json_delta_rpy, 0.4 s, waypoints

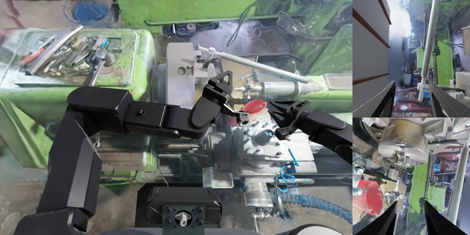R 388 -317 16, 69 57 -45, 42 19 89, 37. L 419 -134 127, 85 -53 1, 0 -1 -100, 47. Camera 111 7 547, 41 1 -91, 1 -100 0

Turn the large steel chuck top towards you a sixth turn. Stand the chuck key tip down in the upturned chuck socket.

{"done": true}
